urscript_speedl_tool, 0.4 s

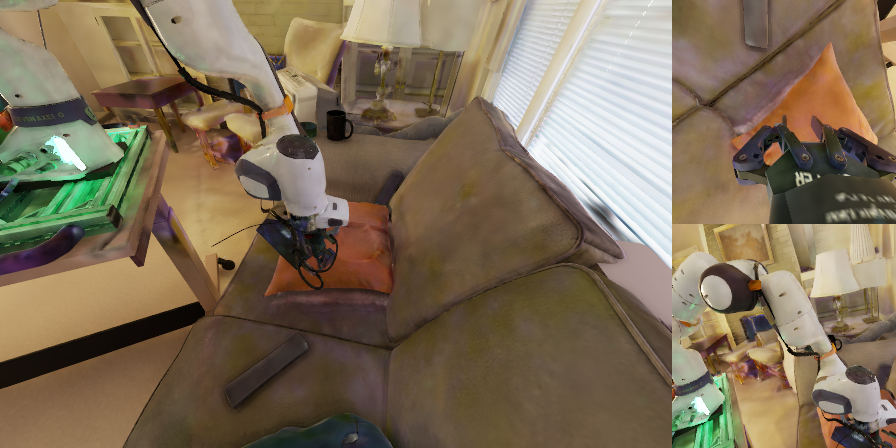R -52 522 422, 3 100 8, -69 -4 72, 49. Camera 685, 1 68 74, 100 -1 0

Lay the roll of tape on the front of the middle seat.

speedl(in_tool([-0.103, 0.050, -0.030, -0.02, 0.12, 0.00]), a=5)
rq_move(112)
